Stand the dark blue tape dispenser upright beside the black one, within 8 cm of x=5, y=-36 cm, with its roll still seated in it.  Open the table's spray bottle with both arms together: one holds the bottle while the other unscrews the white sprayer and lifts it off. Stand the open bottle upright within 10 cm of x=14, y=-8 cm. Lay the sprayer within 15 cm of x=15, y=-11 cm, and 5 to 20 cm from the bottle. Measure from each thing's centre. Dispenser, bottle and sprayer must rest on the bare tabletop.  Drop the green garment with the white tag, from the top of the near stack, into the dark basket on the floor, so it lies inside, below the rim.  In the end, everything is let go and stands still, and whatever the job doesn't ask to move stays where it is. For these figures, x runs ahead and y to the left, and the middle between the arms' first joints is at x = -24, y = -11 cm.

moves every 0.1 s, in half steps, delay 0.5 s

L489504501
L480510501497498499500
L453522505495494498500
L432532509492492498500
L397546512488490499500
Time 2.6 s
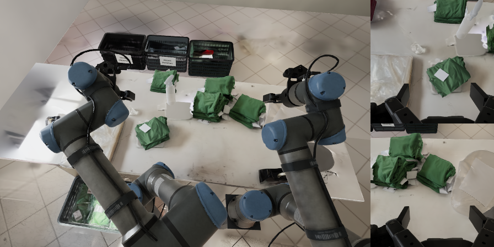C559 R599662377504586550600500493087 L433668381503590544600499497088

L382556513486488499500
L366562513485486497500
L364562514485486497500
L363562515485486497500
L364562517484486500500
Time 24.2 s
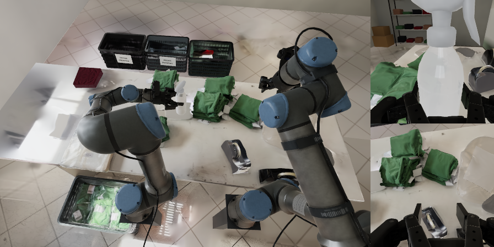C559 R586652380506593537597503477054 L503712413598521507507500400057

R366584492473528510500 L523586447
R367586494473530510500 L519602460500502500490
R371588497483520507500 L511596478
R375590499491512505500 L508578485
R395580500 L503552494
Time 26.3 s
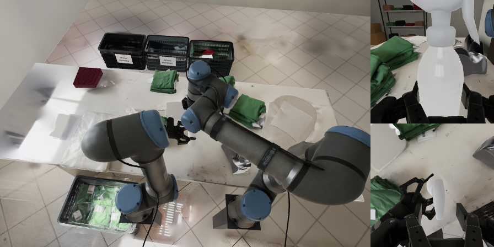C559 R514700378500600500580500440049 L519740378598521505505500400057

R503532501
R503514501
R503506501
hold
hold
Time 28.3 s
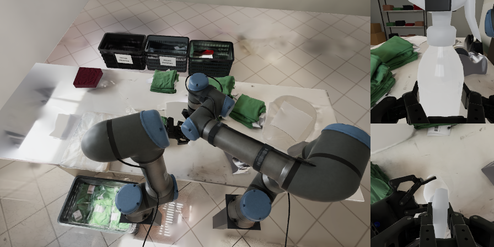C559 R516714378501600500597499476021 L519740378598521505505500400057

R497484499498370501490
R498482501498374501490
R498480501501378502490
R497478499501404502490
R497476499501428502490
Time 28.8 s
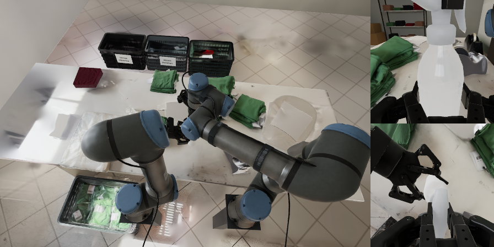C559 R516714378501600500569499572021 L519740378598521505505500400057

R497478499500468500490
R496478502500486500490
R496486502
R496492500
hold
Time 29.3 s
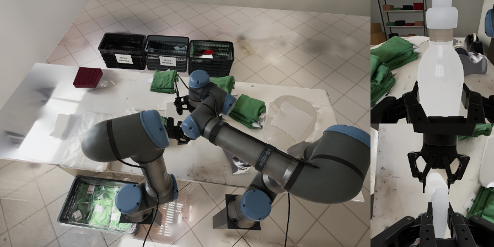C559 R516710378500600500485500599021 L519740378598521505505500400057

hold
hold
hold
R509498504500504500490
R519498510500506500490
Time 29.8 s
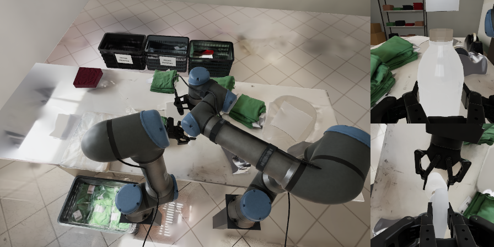C559 R516707378500600500475500597021 L519740378598521505505500400057

R548494522500514500490
R566494530500520500490
R595494542500530500490
R608498549500536500490
R601518544500538500490
R582540535500536500490
R551580523500532500490
R533606514500532500490
R512634505500532500490
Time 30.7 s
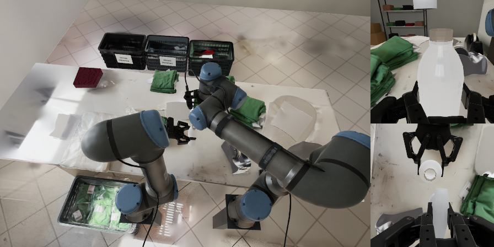C559 R529705384500600500490500599021 L519740378598521505505500400057

R505644502500534500490
R502648499500528500490
R502644499497524499490
R502620499497512499490
R502600499497506499490
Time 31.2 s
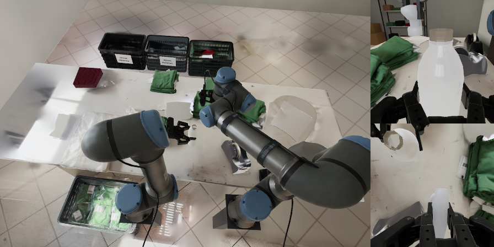C559 R543720390500600500517500599021 L519740378598521505505500400057

R502568499
R502552499
R502534499
R504530498
R504516498
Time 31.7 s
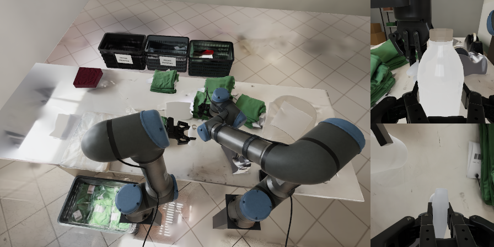C559 R543750391500600500535500594021 L519740378598521505505500400057

R502508499
hold
hold
R502502499500500500529 L499502498500502500531
R502502499500500500529 L499502498500502500531
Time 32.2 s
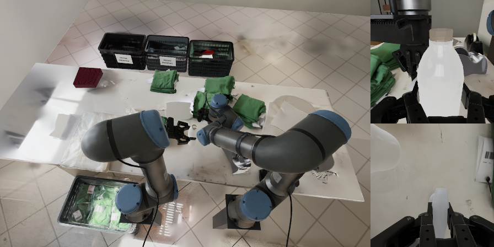C559 R544760391500600500535500594021 L519740378598521505505500400057

R502502499500500500529 L499502498500502500531
R500502500500500500518 L498500501500502500523
R500492500500500500505 L489498501500502500512
R500480500 L479496500
R500450500 L452488499
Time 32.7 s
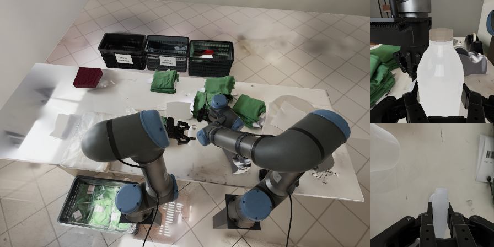C559 R544761391500600500535500594026 L519740378598521504504500400061

R498428501 L433480498
R507396505 L407476500499496507500
R516378509 L397478499496494514500
R541368521 L405486501490488537500
R560374527 L423494501484482554500
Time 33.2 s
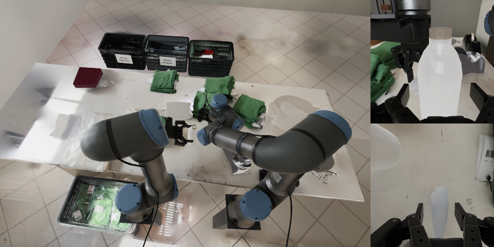C559 R544759390500600499535501594049 L517740378598521503503500400088

R577386533 L435498501480478568500
R580392534 L433500502480476568500
R572412532 L435502501480478568500
R560424527 L435502501480478568500
R539452518 L434500499478478569500
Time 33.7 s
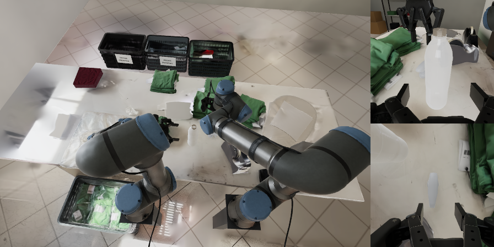C559 R549735393500600499535501594049 L497736377593535507508497400088

R525466512 L432500500481478569500
R509484504 L435500501480478568500
R504490503 L437498502482480564500
L446498502484482554500
L454498500486486546500
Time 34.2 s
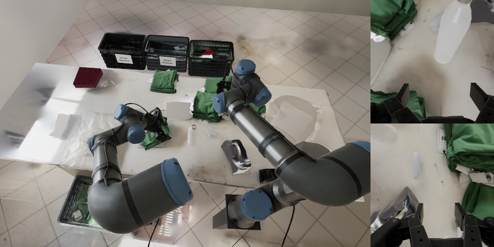C559 R565714399500600499535501594049 L481736378559580511530491405088

L470500500491490530500
L481498499494494519500
L493500499498498508500
hold
hold
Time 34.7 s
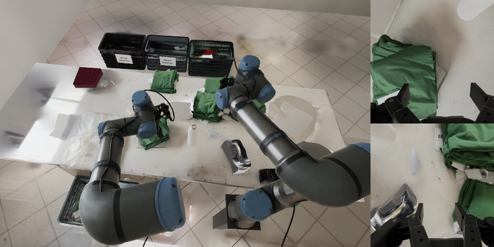C559 R567711400500600499535500594049 L467736378512599504549498413088

hold
hold
L497510499500500500472
L496524497500500500472
L493556495500500500474
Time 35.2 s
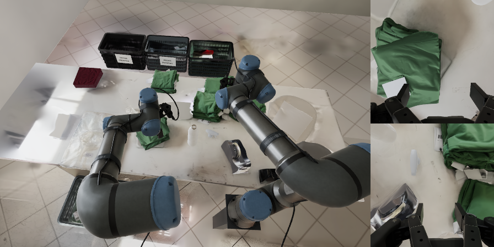C559 R567711401500600500535500594049 L464736378500600500552500415088

L492580493499502498489
L494584494
L498572496
L500550500
L500538500
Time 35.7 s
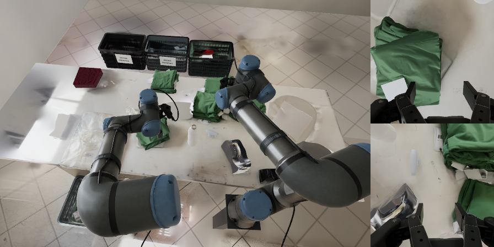C559 R567711401500600500535500594049 L463739378500600501552501415065

L499518498
L501510497
hold
hold
hold
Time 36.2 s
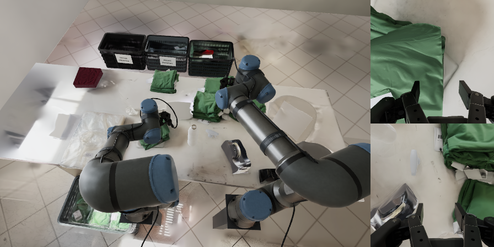C559 R567711401500600500535500594049 L462754377500600500551500414060

hold
L501500497498500501460
L501500497498500501460
L501500497500500500460
L501502497500500500460
L501502497500500500471
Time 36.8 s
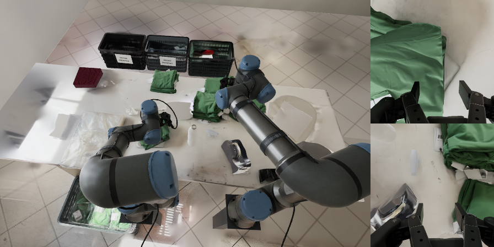C559 R567711401500600500535500594049 L462756377500600500551500414060

L499500498500500500481
L499500498500500500490
L499500498500500500490
L500490500500498500490
L500478500
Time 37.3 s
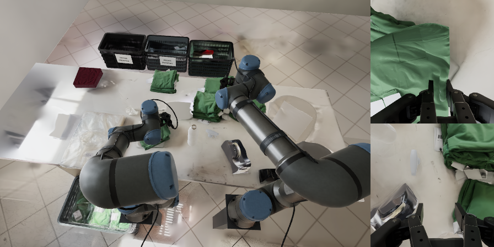C559 R567711401500600500535500594049 L462756377500600500551500414010

L498444501500496500490
L494416501500494500490
L489378501500490500490
L486360499500488500490
L467356486500486500490
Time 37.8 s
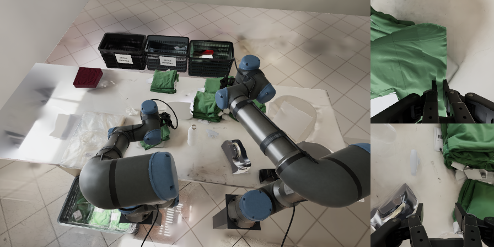C559 R567711401500600500535500594049 L462755377500600500552500415010

L451368472501484502490
L421402450501484502490
L402428437503484501490
L381464419502486499490
L376486412502486499490
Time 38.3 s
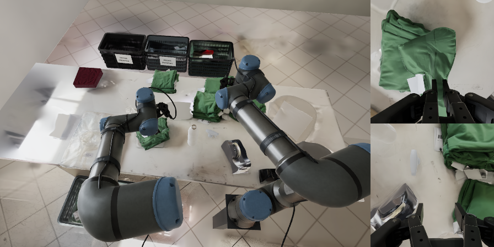C559 R567711401500600500535500594049 L460732376500600499557499418010

L371502408500488500490
L372502410500486500490
L372504410500488500490
L371504408500486500490
L371504408500488500490
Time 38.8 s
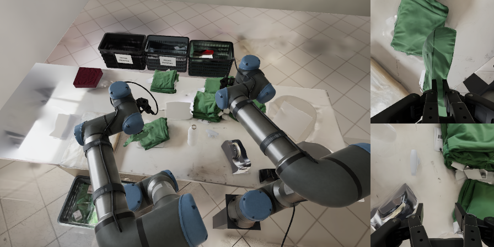C559 R567711401500600500535500594049 L440714363500600500567500426010

L373504407500486500490
L374510409500488500490
L372516410500486500490
L373534412500486500490
L374546413500484500490
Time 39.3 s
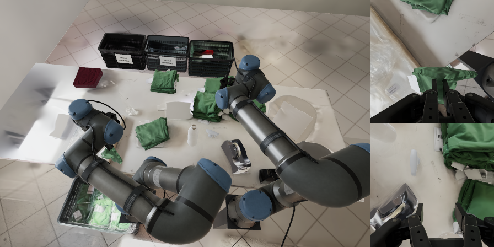C559 R567711401500600500535500594049 L410714342500600500574500433010

L385572421500484500490
L395588427500484500490
L413612440500484500490
L424626448500482500490
L444642464500484500490
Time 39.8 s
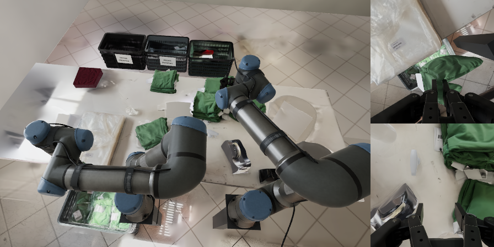C559 R567711401500600500535500594049 L380719321500600500581500442010

L455648472500484500490
L474654485500486500490
L481656490500486500490
L489658497500486500490
L489656497502486499490
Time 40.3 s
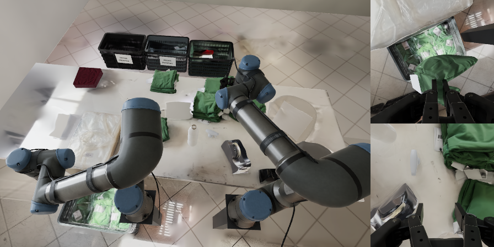C559 R567711401500600500535500594049 L359742306500600500588500453010

L492658498502486499490
L491658496500488500490
L492658498500488500490
L489658497500488500490
L490658499500486500490
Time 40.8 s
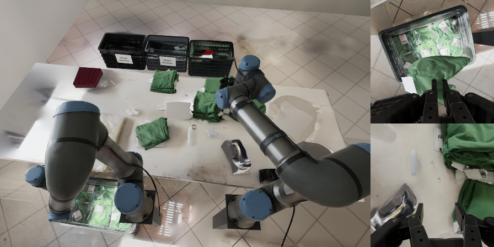C559 R567711401500600500535500594049 L353778303499600500593500463010

L489658497500486500490
L489660497500486500490
L489658497500488500490
L490658499500488500490
L492654498500488500490
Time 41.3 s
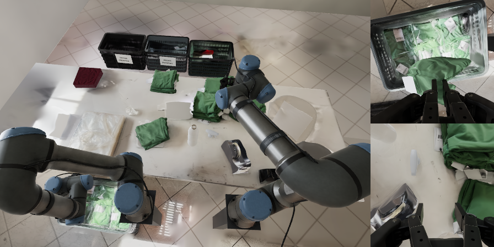C559 R567711401500600500535500594049 L350814303500600500596500473010

L492634498500488500490
L494612497500490500490
L495572498500494500490
L496550497
L497522499
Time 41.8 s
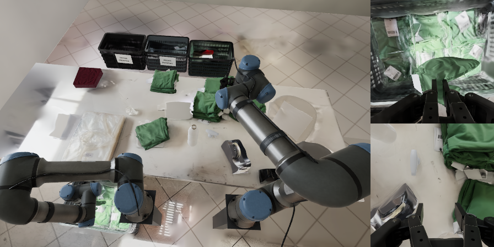C559 R567711401500600500535500594049 L348854302500600500599500484010

L499510498
hold
hold
hold
hold
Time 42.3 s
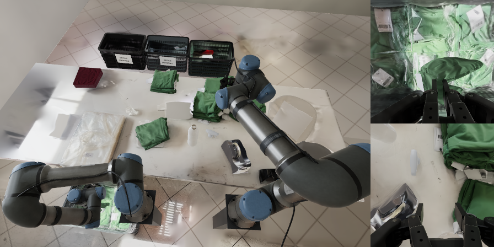C559 R567711401500600500535500594049 L347871302500600500599500488010

hold
hold
hold
hold
hold
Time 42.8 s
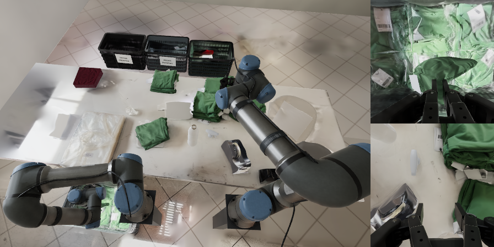C559 R567711401500600500535500594049 L347871301500600500599500488010

hold
hold
hold
hold
hold
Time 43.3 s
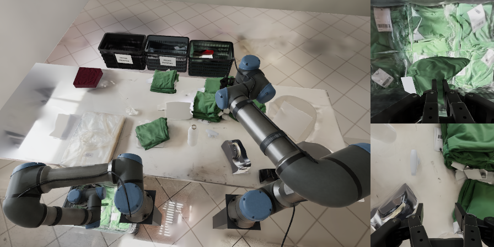C559 R567711401500600500535500594049 L347871301500600500599500488010

hold
hold
hold
hold
hold
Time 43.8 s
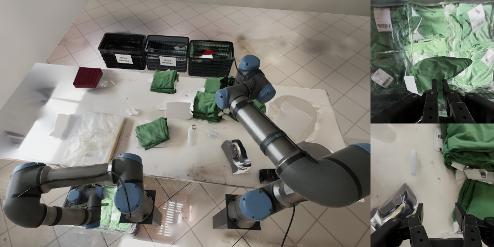C559 R567711401500600500535500594049 L347871301500600500599500488010

hold
hold
hold
hold
hold
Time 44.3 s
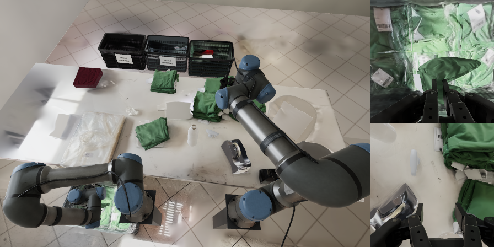C559 R567711401500600500535500594049 L347871301500600500599500488010

hold
hold
hold
hold
hold
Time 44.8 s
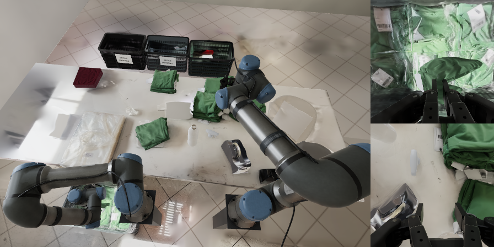C559 R567711401500600500535500594049 L347871301500600500599500488010

hold
hold
hold
hold
hold
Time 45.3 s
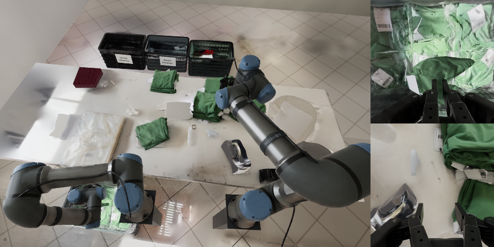C559 R567711401500600500535500594049 L347871301500600500599500488010

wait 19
L500500500500498500540
L500500500500498500540
L500500500500498500540
L500500500500500500540
L500486500500500500540
L500474500500500500540
L498442501500500500532
L496422500500500500520
